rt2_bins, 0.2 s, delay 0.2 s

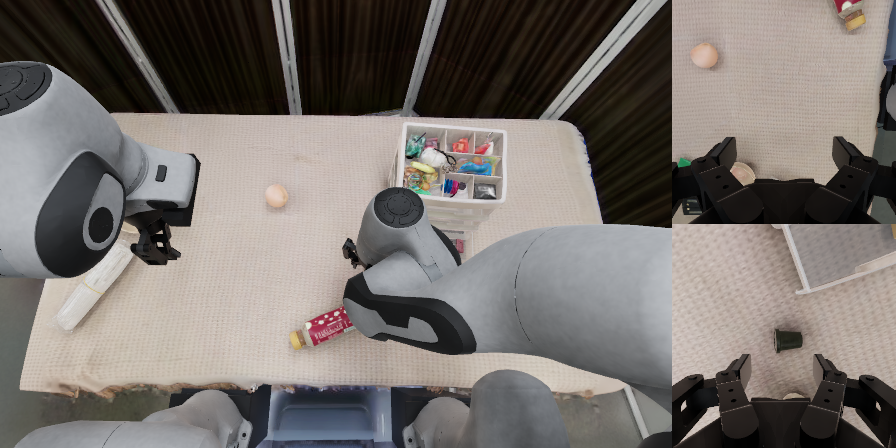R 327 -85 74, -3 4 -100, -45 -89 -3, 56. L 332 246 309, 1 0 -100, -100 -1 -1, 85. Camera 131 -19 860, 36 1 -93, 2 -100 -1

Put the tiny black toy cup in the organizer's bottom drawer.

0 128 128 116 128 127 128 88 128 128 128 128 128 128 0
